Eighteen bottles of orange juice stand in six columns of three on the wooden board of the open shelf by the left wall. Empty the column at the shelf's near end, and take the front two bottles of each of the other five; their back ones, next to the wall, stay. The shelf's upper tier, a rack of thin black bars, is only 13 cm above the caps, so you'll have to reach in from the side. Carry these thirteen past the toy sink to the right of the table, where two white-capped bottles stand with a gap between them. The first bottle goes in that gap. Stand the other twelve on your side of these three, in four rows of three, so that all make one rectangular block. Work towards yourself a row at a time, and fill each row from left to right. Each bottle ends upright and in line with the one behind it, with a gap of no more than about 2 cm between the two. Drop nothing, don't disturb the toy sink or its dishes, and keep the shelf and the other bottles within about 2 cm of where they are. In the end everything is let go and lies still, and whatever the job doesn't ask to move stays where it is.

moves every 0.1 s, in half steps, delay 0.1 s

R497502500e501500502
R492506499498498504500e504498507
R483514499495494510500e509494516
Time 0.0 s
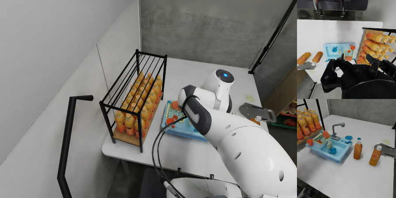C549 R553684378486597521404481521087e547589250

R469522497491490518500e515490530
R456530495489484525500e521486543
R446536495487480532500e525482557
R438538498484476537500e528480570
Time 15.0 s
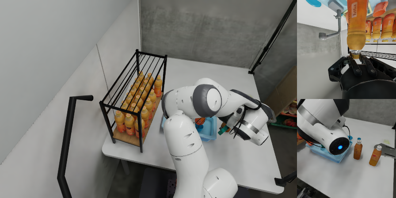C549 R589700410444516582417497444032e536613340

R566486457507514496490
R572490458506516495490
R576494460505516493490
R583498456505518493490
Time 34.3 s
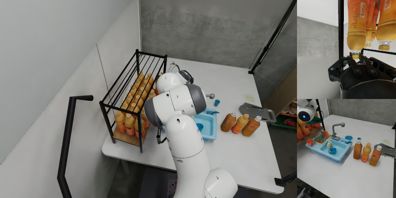C549 R521701481458514590410501457032e524615338

R553412390500506503490
R553434392498506501490
R534458419
R536472425
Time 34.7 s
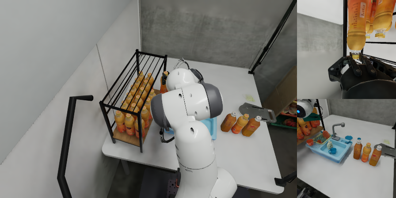C549 R531691468461514591408501461032e530602327

R542478428498502501490
R555478425
R543476440
R548474439504502502490
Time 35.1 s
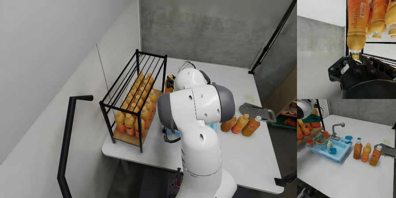C549 R539692459464517592407500463032e535598322

R551474439505502503490
R561478436507502502490
R548476449508500504490e527476464
R554474446508500504490e530478464
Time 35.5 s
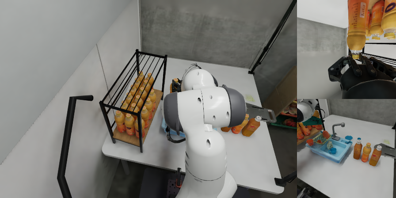C549 R546693452465517592406500465032e538595319

R556476445508500504490
R561478438505502503490
R544476453505500503490
R547474450507502502490
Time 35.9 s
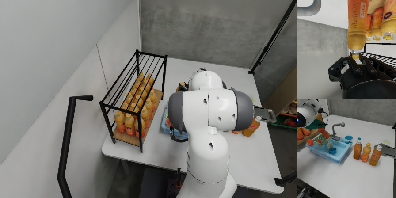C549 R556694445467518593406500467032e541593316

R551470449508502504490
R564472443508502504490
R553470455510502502490
R559470452510502502490
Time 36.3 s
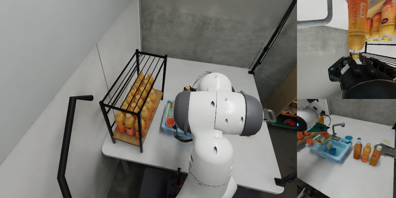C549 R564696438469518593405500469032e544592313

R561470451510502502490
R569472445510502502490
R555470456510502502490
R558470454510504502490
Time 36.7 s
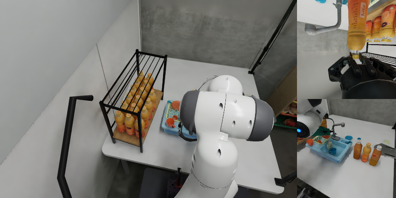C549 R574697430471518594404500471032e549590311

R559472452510504502490e527488467
R567474446510504502490e528490468
R553474458510504502490
R552476456508504501490
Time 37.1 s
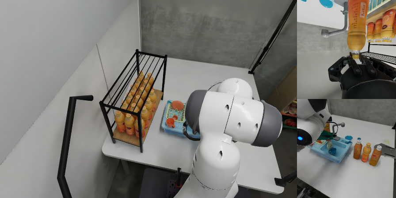C549 R583697423474518595404500474032e551590309

R553478455508502501490
R564480449510504502490
R556476461510504502490
R562478458510506502490
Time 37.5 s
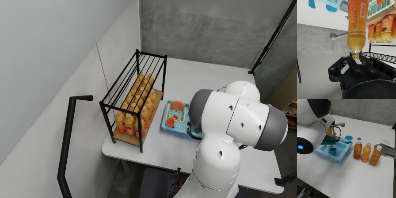C549 R591699415477518596403499476032e553589308

R565482456510506499490
R572484449510506499490e511504507
R560484460510504499490e503504510
R565490459507506499490
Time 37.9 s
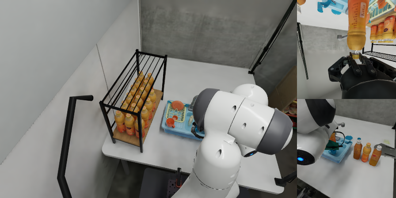C549 R600699407480516597402499480032e555590309

R567496459506506498490
R576498451504506499490
R563494463504504499490
R570496462506506500490e499522548
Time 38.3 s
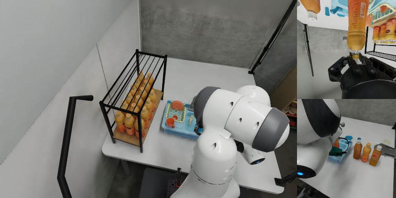C549 R607701401484517597401500484032e556591312

R574500464506508500490e502530561
R583506459506508500490
R569506470504506502490
R576516478503508503490
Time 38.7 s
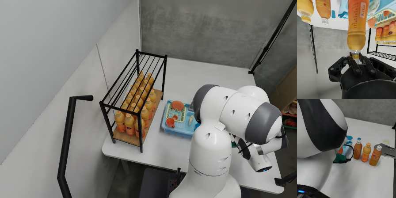C549 R617704393489515598401501488032e557595319

R582524488503508503490
R587528495503508503490e526568590
R589542506503508503490e533584601
R588556517503506503490
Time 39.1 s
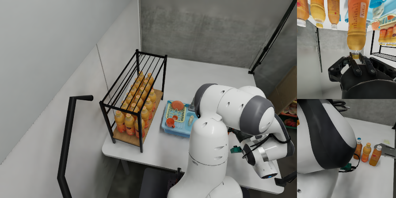C549 R626708390493515599400501493032e560601327

R583568527
R573576537
R567578545502498506490
R564578551502498506490e546612573
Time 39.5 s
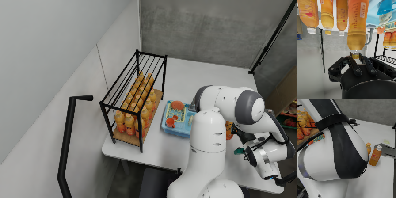C549 R635720394495516599400502494032e565615340

R548556541505498506490e532590557
R540554542505496506490
R534554537505494506490
R534550537505496506490
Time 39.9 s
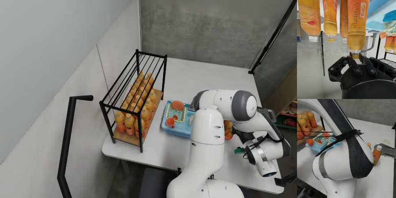C549 R639729400492517598400503492032e569625347

R533542533506496508490
R529536525506498508490
R524528519506498508490e521554519
R522522513506500508490e514548517
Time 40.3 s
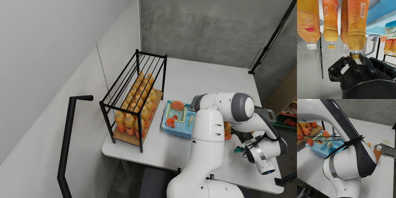C549 R641735403490517598401503490032e571632350

R517520511505500509490
R515518508505500509490
R512516508505500509490
R512514508506502508490
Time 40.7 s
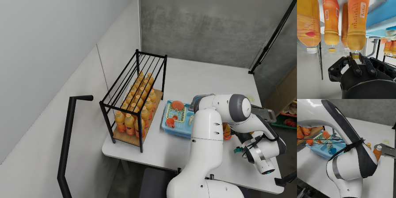C549 R642739405489517598401503488032e571637352

R512512505506502508490
R513508502508504509490
R514502501508504509490e513520502
R513502500506504508490e513518502
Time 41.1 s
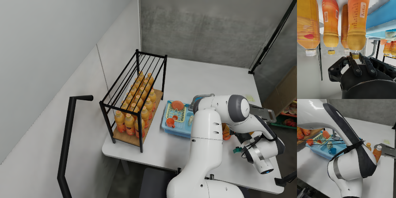C549 R642740405489516598401503489032e571639352

R513502500505502509490
R511502501505502509490
R510502499504502507490
R510502499504502507490
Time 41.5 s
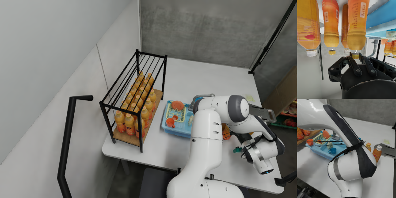C549 R643740405489515598401501489032e572640352

R507500499
hold
hold
hold
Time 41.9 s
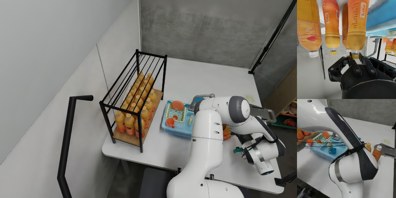C549 R644740405490514598401499490032e573640352

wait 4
R499502498
R499504498
R499504498499500498520
R499504498499500498520
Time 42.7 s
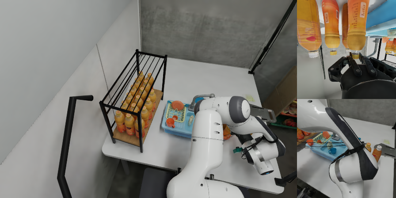C549 R643740405489513599401499489035e573641352

R499504498499500498520
R497508497499500498514
R498512494497500500505
R498512494
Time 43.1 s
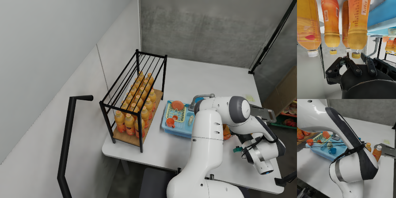C549 R644739406489512599401500489052e573641352

R498512494
R498512494
R498512494
R499510496
R500508497
R502506499
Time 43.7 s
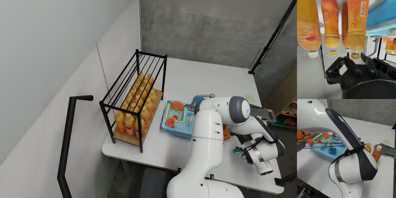C549 R643740405490513599401499490051e573641352

R502472475
R504438452
R490404432502496499500
R472374424506496500500
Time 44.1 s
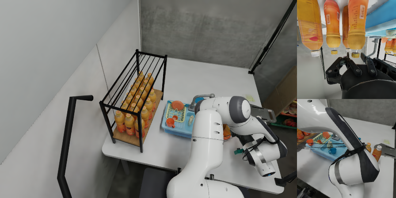C549 R645735398488515598401500488051e572637351

R438372429508496501500e447412477
R407380437508496501500e428410477
R414416460508496501500
R435446482506498500500
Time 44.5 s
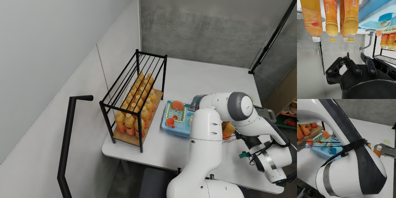C549 R637722389487512598401499487051e569630349

R461466494
R480474498
R489474499
R493474501
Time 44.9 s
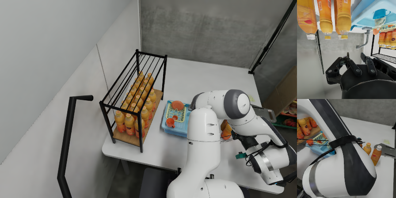C549 R634721389487512598401499487051e566627348

R491478502
R493484501
R494492502
R497498500
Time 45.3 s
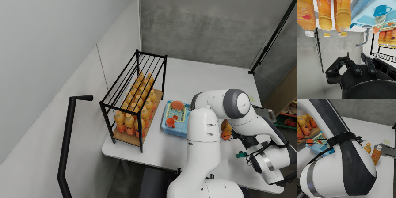C549 R633718389486510599401500486051e565625348

hold
hold
R492500512500496500500e494506505
R465498542499486498500e472512513
R421494590499470498500e437522525
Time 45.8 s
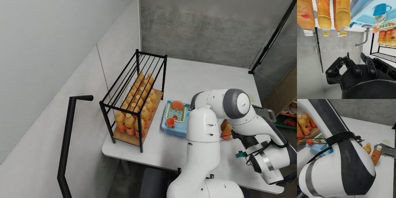C549 R630717391483509598401500483051e561625348

R368490638499454498500e395536534
R309490674496438498500e358552539
R255494691493426498500e325570535
R318506638492444496500e366568530
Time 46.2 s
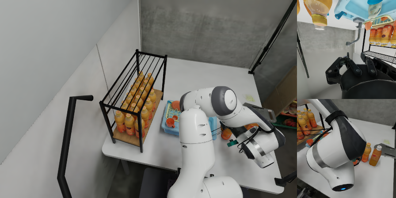C549 R606712412459507591409502459051e548626350

R288510627490440498500e354578519
R256510612490436498500e349586504
R206506604490426498500e333590489
R278514575489444496500e370578489
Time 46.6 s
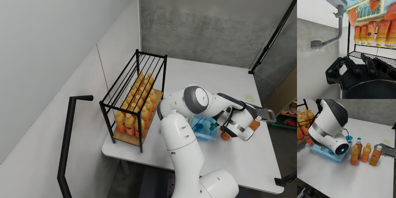C549 R568709430432508572428503431051e526632350

R268518554488446495500e373578477
R283520531489450496500e387576472
R298516519490452498500e402572470
R344520511492462496500e425564477
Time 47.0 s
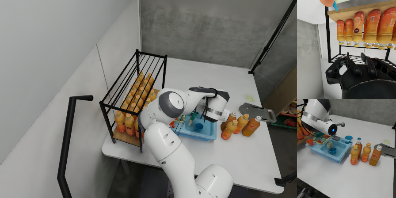C549 R531708436414511550450502414051e508638345

R411522507492478496500e454554489
R468522506493490498500
R502520506493496501500
R512516508494498502500
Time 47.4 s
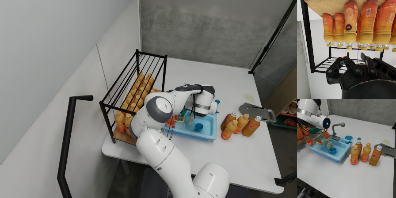C549 R519709435410514542458503409051e501642342

R508516509494500502500
R503516510494500502500
R499516508494498502500
R498512507
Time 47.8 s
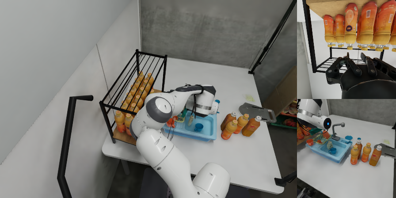C549 R520710436410514542458501409051e501643342

R498508504
R500502503
hold
R500496500
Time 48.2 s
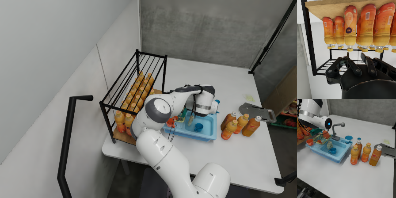C549 R520712437410515540459500409051e501646343

R500496500
R500496500
R500496500
R499496498
R499496498
R499496498
R500494500
R500494500
R500496500
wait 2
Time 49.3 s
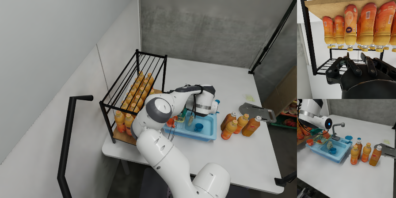C549 R520711437410514541459499409051e502645343

hold
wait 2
R477508517
R453512534
R442516543
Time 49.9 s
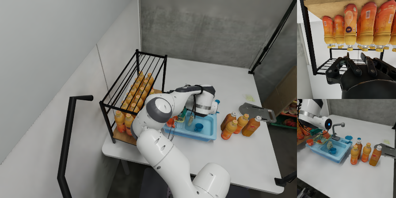C549 R517711438410513541459499409051e501645343

R433516551
R433514551
R448512541
R457510533
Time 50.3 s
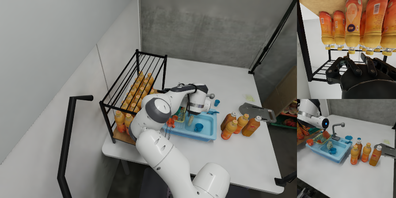C549 R508713444409512540460501408051e500645342

R465510530
R471508527e496492495
R473508523e499490496
R477506519
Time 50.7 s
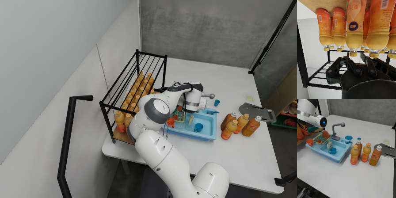C549 R505713446409512540459501409051e499645341

R482508515
R486510512
R491512508496500495500
R492512506496500495500
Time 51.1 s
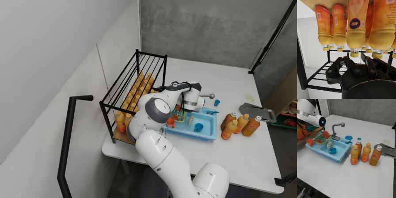C549 R503712448409512541459501409051e499644341

R495512507496500495500
R495512507496500495500
R497512505496502495500
R495512504496500495460
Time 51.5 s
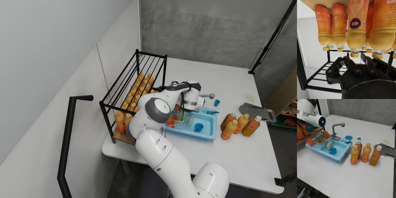C549 R503713448410512541459501409050e499644341

R496510501496500495460
R497506500497500497460
R499504498497500497460
R500502497499500498467
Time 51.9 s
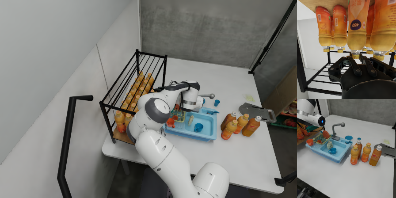C549 R502713449410514541459500409032e499644341

R500502497499500498468
R500502497499500498468
R500502497
R500502497
R500504497
R502504496
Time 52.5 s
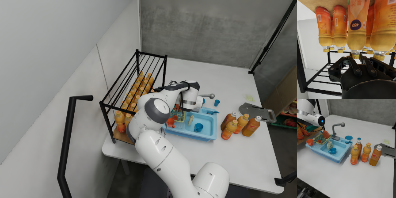C549 R502713448410514541459500409032e499644340

R502504496
R502502496
R505486496
R505470496
R505470496
R504472499
R503472503
R501472504
